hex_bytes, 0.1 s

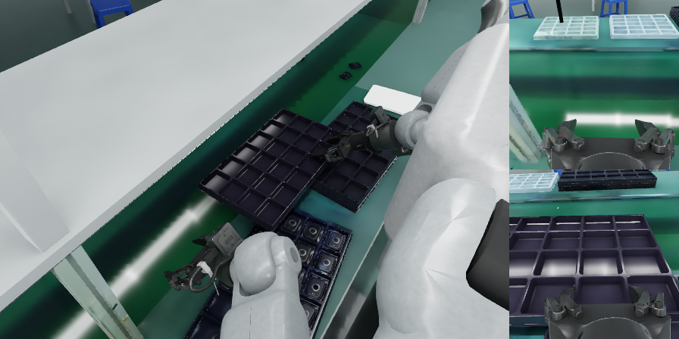R 200 743 793, -64 64 43, 57 1 82, 79. L -156 665 380, -63 64 43, 56 0 83, 89. Camera 826, 0 72 69, 100 0 0

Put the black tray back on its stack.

7D386D7C080F80C80C902800800800800800800000
